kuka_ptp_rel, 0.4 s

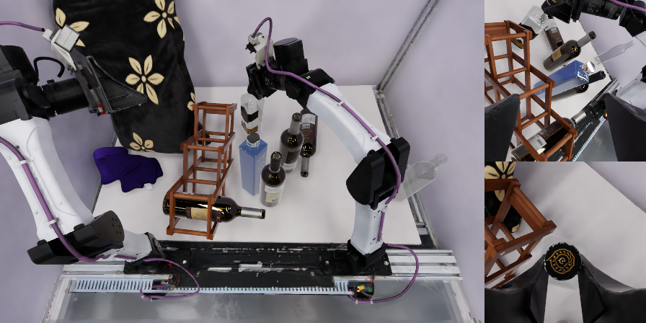R joints 29 114 115 -29 -12 -7, 478 2 283, 64 61 -47, 69 -73 0, 29. L joints 25 84 118 -81 69 7, 275 263 453, 61 -75 -25, -50 -62 61, 84. Camera -112 13 853, 49 3 -87, 1 -100 -3

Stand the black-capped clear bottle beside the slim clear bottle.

R: PTP_REL {A1 -2.02, A2 -4.49, A3 -1.65, A4 -1.98, A5 1.75, A6 -0.41}
R: GRIP(0.0)
L: GRIP(84.4)
